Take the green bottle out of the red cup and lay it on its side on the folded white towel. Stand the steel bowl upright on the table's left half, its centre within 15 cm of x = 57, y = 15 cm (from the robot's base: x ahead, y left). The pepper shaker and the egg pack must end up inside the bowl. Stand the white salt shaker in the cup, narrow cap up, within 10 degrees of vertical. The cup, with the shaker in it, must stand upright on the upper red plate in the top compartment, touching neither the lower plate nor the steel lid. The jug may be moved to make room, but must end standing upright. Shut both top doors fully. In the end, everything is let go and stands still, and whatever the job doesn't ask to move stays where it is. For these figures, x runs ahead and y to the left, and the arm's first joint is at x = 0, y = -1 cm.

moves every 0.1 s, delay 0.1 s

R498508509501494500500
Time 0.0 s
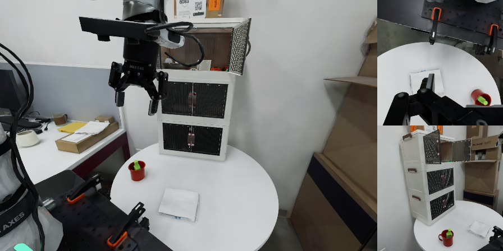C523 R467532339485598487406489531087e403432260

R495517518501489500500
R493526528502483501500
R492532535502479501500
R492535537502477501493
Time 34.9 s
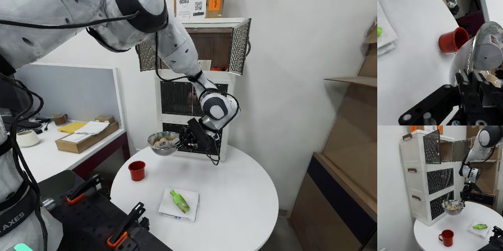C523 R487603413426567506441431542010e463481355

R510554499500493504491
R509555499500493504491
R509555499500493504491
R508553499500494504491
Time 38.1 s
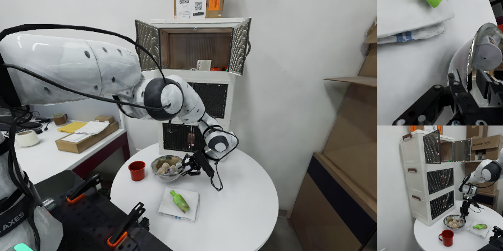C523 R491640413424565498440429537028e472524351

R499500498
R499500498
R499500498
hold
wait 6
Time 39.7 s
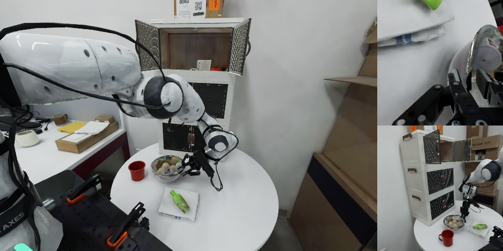C523 R491640412424564498439430537028e472524351

hold
hold
hold
hold
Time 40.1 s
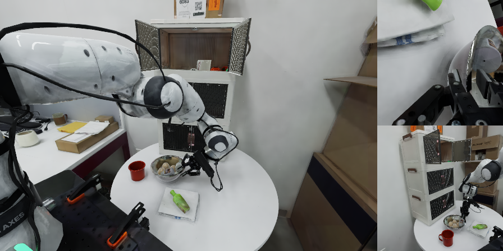C523 R491640412424564498439429537028e472523351

R511492502
R522483502
R523462501503502497500
R520443499504503495500
R503435497506504493500e492393513
R490441495506504493500e486392513
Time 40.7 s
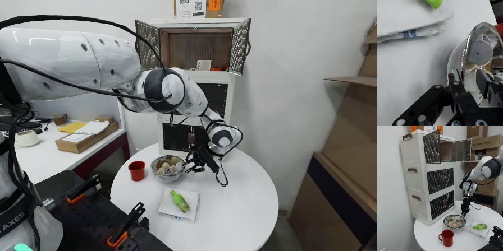C523 R499631414428569501435432535028e472513352

R469439491507505491500e472378510
R459459482503505496500
R442464467502506496500
R445487457499506500500
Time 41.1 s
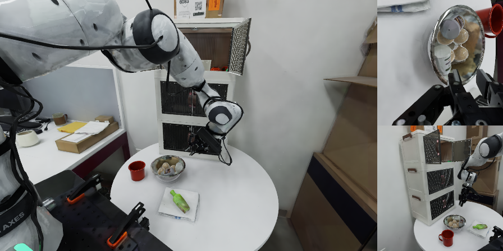C523 R500612421437577509428437529028e468489354

R447477460502507496500
R452459471505508491500
R457437485510508486500
R461419495512508484500
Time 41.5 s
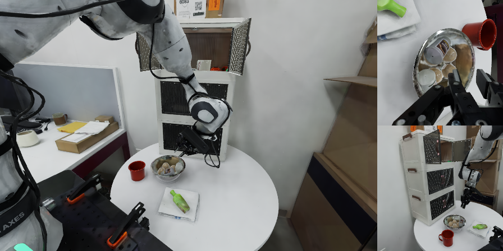C523 R486607411442580513426441531028e459469352

R471433497509506488500
R475433498510506488500
R485433502511507487500
R491427507512508484500
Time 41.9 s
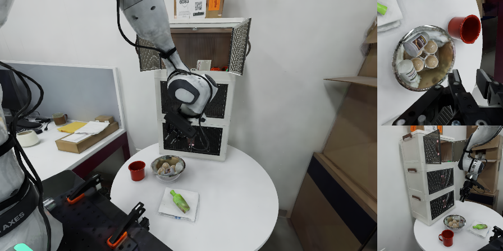C523 R478588411455586523419449530028e445447341

R498419514513508483500
R503414520513508484500
R512414524512509485500
R520417526511508485500
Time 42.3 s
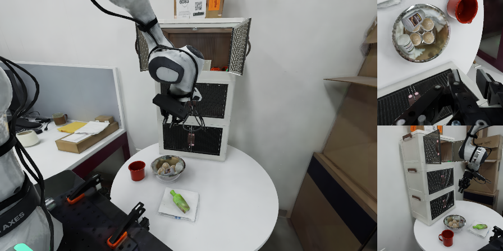C523 R477567415472589536413460529028e436434326

R527421527510508485500
R530424529510507486500
R532425531510507486500
R533425532509507486500
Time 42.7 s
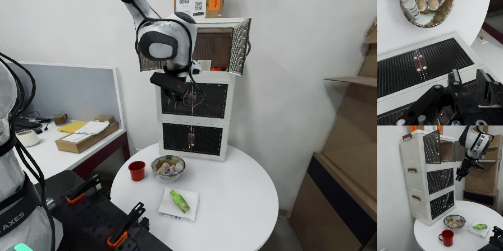C523 R483544421488587547409471530028e431428313

R534424535509507486506
R534423537510507486506
R535423538510507486506
R535423539510507486500
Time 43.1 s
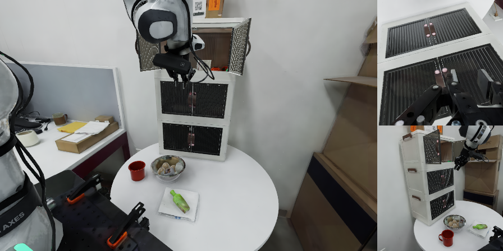C523 R492524428503583556407482532033e428426306

R534424543510507486500
R533426547510507486500
R530434553509507487507
R528442558508506489507
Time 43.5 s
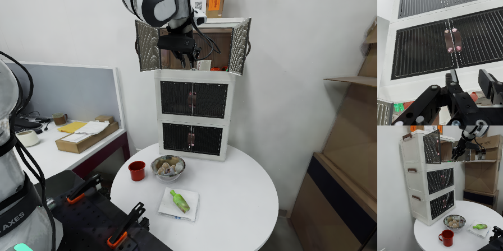C523 R500503437518576563407492536034e428425305

R524458556506505492505
R521473550505504494500
R519483543503504496500
R517487537502504497500
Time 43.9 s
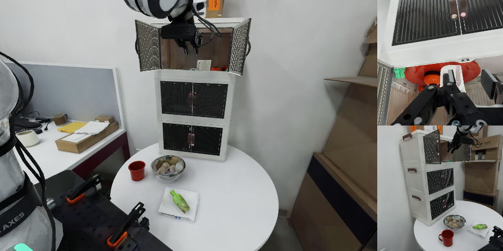C523 R504491448526570567407498538040e428426309

R514488532502503498500
R513488529502503498500
R512488527502503498500
R511488526502503498500
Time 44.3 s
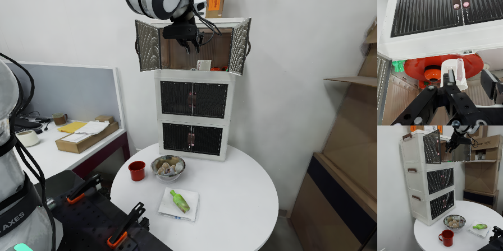C523 R506490453528569567408499539040e429427313

R510489526502503498500
R510490524502502498500
R510491521502502499500
R510493519502502499500
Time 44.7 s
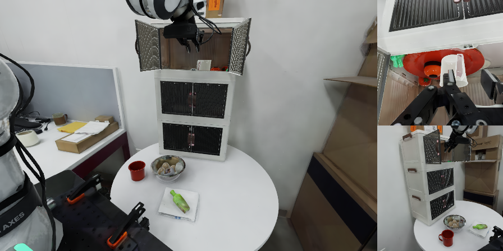C523 R506488455529568567408500539040e430428315

R509493517
R509494516
R508494516
R508493515
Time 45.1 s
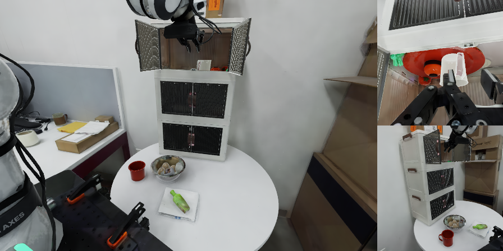C523 R506488456529568567408500540040e430428316

R508494514
R506494511
R505495507
R503496502
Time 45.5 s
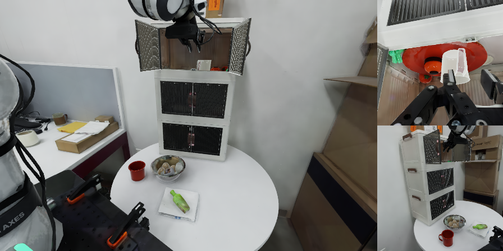C523 R508487460530567568409500541040e431429319

R501498499
R500499497
R499500497
R499500497
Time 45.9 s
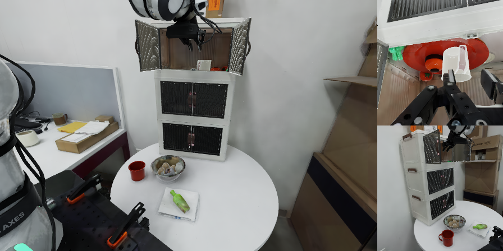C523 R509487460531567568409500541040e431430320

R498500497
R498500497
R498500497
R498500497
R498500497
R498500497
R501508510501499500500
R503517522503499499500
R505521528504499499500
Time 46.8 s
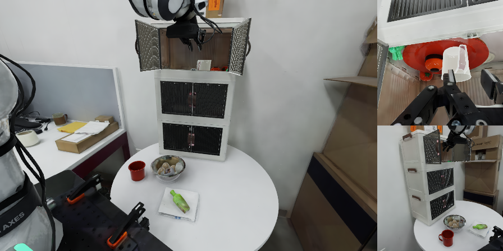C523 R508487461531566568409500541040e431430320

R509526538505498498500
R513528545505498497500
R515525546505498497500
R516523545504499497500
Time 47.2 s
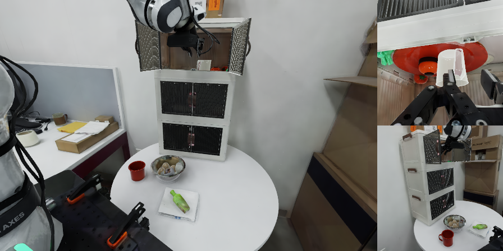C523 R508494468530564571408499540040e433433327

R516520541504499497500
R514513532503499498500
R513511529503499498500
R513509525503499499500
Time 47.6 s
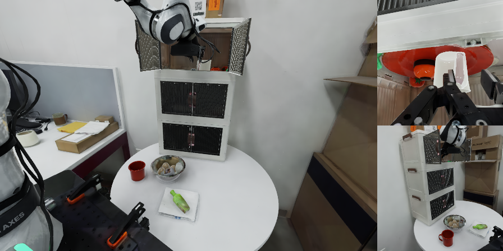C523 R511500476531562572408500539040e436438335

R512509524
R510507520
R509507519
R507507518
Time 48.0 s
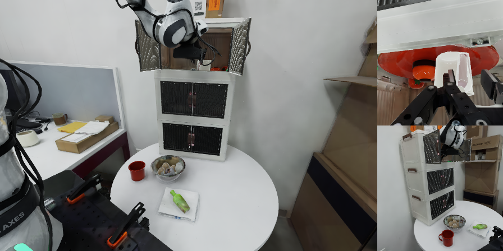C523 R513502480531562573408500539040e438441338

R507507518
R507508518
R507508518
R507508517
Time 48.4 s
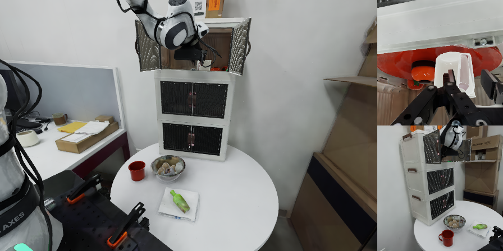C523 R514503482531561573408500539040e439443341

R506506514
R505504512
R504503510
R503502510
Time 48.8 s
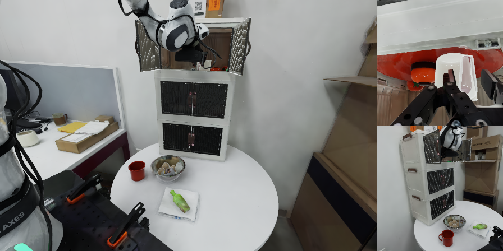C523 R515505484531561573408500539040e440445342

R503502509
R502503508
R502502506
R501501504
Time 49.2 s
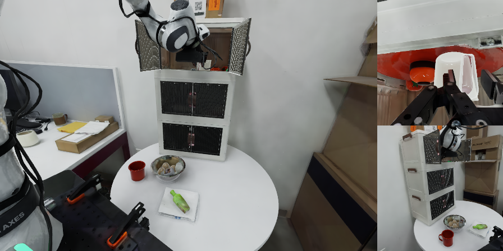C523 R515505485530561573408499539040e440446343

hold
hold
hold
R498499499
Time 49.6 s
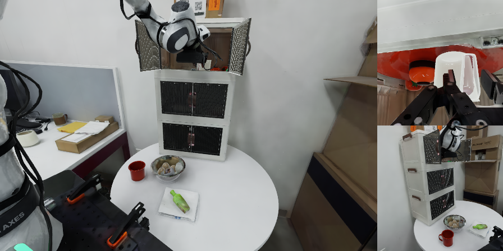C523 R516505486531560574408500539040e441447344

R498500498
R498500498
R498500498
R498500498
R499500498
R499500498
R499500498
R499500498
R500500498499500500460
R500500497499500500460
R500500497499500500463
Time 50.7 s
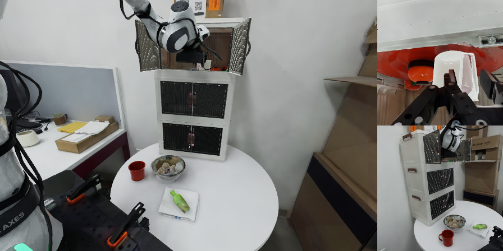C523 R515505487531560574408500538033e440447344

R500501498499500500473
R499501498499500500480
R499501498499500500480
R499501498500500500480
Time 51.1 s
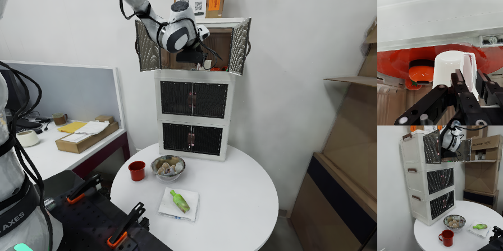C523 R515505487531560574408500538021e440447344

hold
hold
hold
hold
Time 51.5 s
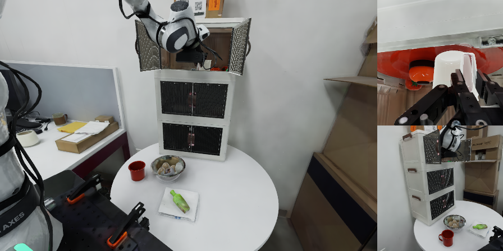C523 R515505486531560574408500538021e440446344

R498488496500499500490
R495475492500497500490
R484466492500491500490
R474462492499485501490
R463473497499480501490
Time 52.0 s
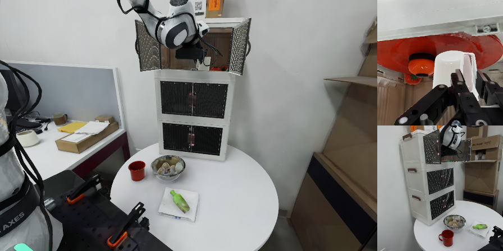C523 R513500485529560575406501535021e440444341

R457484502499477501490
R453494506499475501490
R453500510500475500490
R458504510500477500490
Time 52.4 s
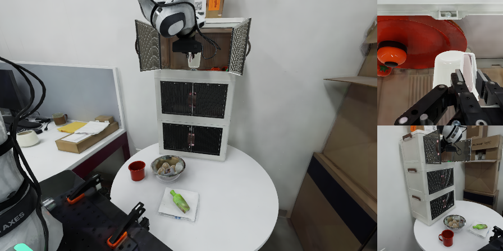C523 R498495486509561579401500511021e440440336

R462506510501478500490
R477503507501485501490
R488507506501490501490
R495513505501493501490
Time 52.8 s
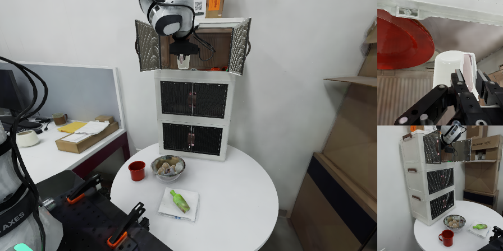C523 R488497487497561579400501495021e441440335

R498517505501495501490
R501519505501497501490
R503516505
R505509506
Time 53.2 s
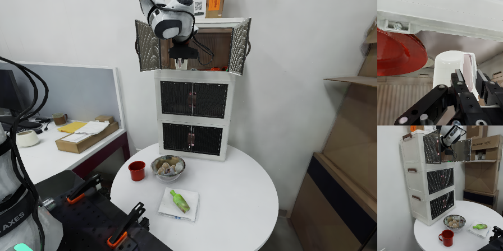C523 R486503487493562578400500491021e442441336

R506505506
R507504506503500500490
R507505506503500500490
R508507506
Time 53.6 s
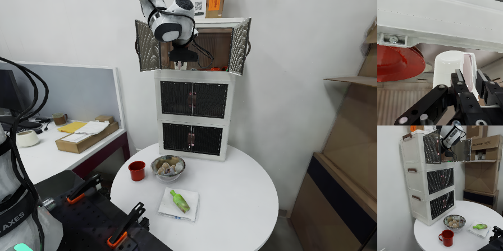C523 R486506487492562578401500490021e443441336

R508508507
R508505507
R508502507503501500534
R507502506502501500534
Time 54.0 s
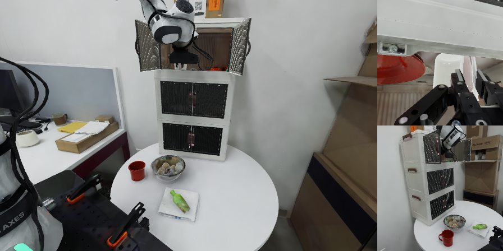C523 R486508487492562578401500489020e443442337

R507501506502501500534
R508500506502501500525
R508499506503501500516
R507499506502500500508
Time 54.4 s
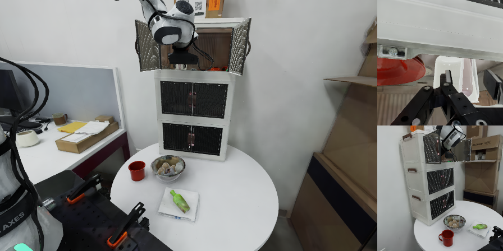C523 R486508487492562578401500490051e443442337

R505498506
R504497506
R501497505
R500498503
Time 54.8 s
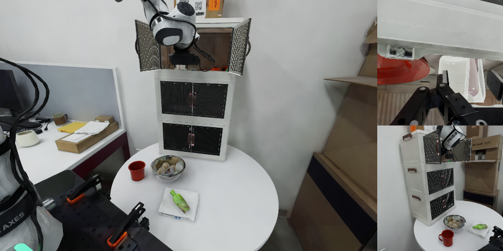C523 R488508488492561579400500490055e444443337

hold
hold
hold
hold
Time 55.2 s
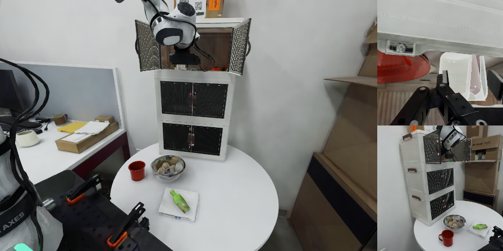C523 R488508489492560579400500490055e445443338

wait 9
R501492488
R502483477
R502478464
R501475453
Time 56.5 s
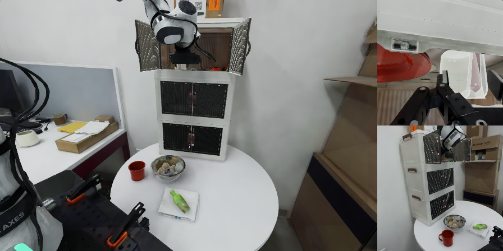C523 R489506487492560579401500490055e444442336

R497482444
R494491440
R492498438
R491505438
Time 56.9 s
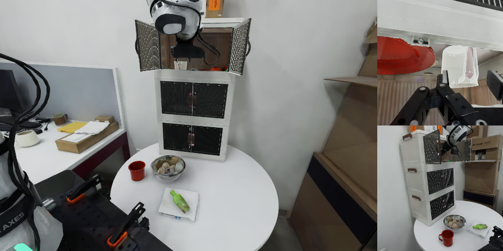C523 R491500475491560580401500489055e441436327

R492509438
R492510439
R493516442497502499500
R493522444495502498500
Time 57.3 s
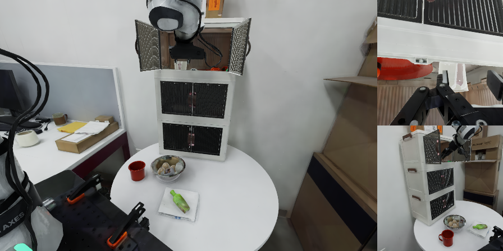C523 R491502461491560579401500489055e436430318

R493530451493502497500
R495536456492503497500
R497542465491503496500
R501546471491504495500
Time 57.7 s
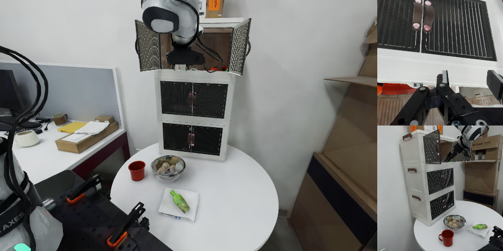C523 R489511449492565576401501489055e432428313

R503547475490504494500
R503549479489504493500
R503550483489504493500
R502551486489505493500
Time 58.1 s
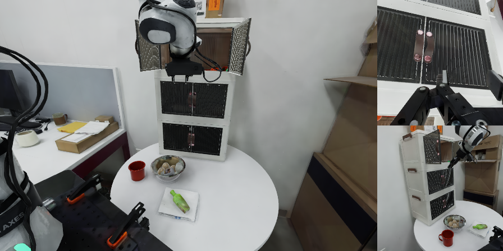C523 R489524442496572569401503490055e432428314

R502551487489505494500
R503551487489506494500
R503549487489506494500
R504549487490506494500
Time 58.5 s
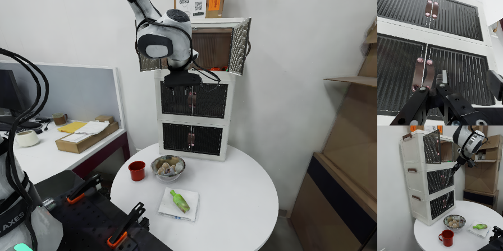C523 R489539438500579561401507491055e435430318

R505549487490505494500
R505549487490505493500
R505549487489506493500
R504549488489506493500
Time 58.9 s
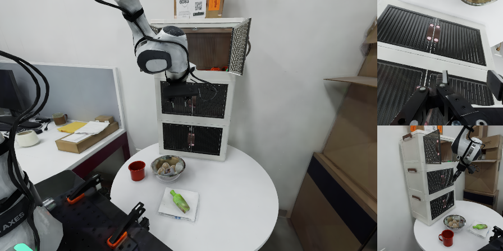C523 R489556433505586551401511492055e439434325

R504547489490506493500
R503547491489506491500
R502547492488506490500
R501547493487506489500
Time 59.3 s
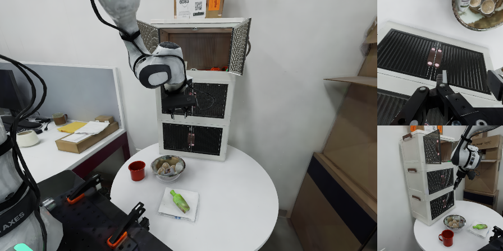C523 R490569429510591541401514494055e438438332

R498547497485506487500
R499546500484507486500
R498545505482507484500
R498544508480507483500
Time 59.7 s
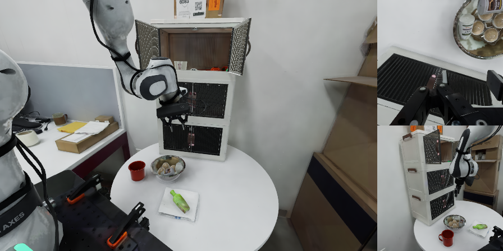C523 R487583425520595523403522495055e428444345

R499541511479507482500
R501538513479507481500
R502535515479507480500
R503533515478506479500
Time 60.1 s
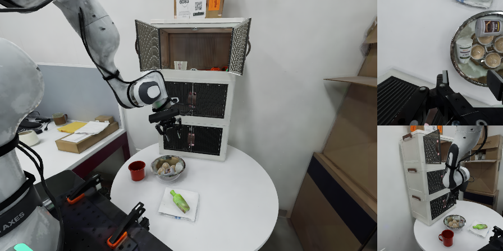C523 R483596424533595499406532494055e410458358

R503531516478506479500e461573530
R503530517479505478500e471575526
R503530518479505479500
R502530518479505479500
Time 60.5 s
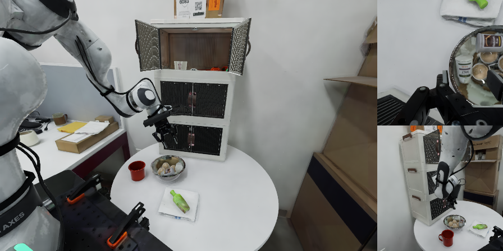C523 R480606425546585474411544489055e399476366

R503534517480505479500
R503540516481504480500
R506532516488502484500
R510533514492501487500
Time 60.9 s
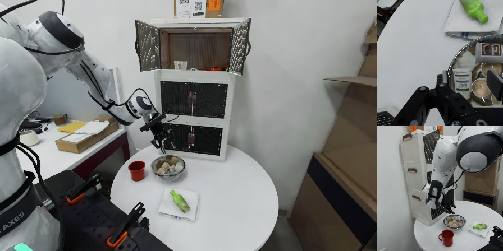C523 R478615425556569454418554482055e397496370

R512530511495501490500
R511526510496501492500
R509520511498501494500e526532503
R507517510500500495500e524523502
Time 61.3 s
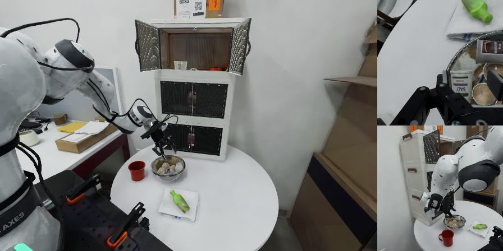C523 R480624425560560447422558477055e401511372

R505515509502500496500
R504513508502501497500
R503511507502501497500
R502510507502501497500
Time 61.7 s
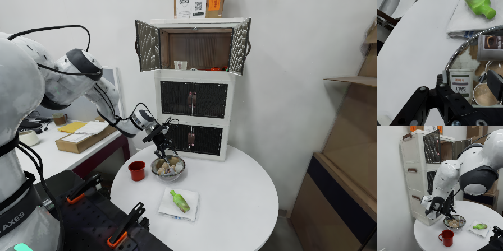C523 R482629425561558446423559476055e406516372

R502511506503500497500e514507501
R502511506503500497500e514505501
R502510506503500498500
R501506507503501498500
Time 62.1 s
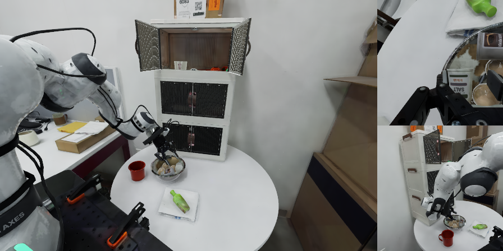C523 R483632424562557446423560476055e408518372

R501503508503501498500
R500501508503500498500
R499501508503500498500
R499501507503500498500
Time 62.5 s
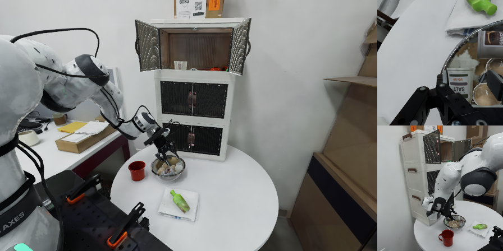C523 R483632424561558446423559476055e410519372

R499501507503500498500
R499502506503500498500
R500502504
R500501502
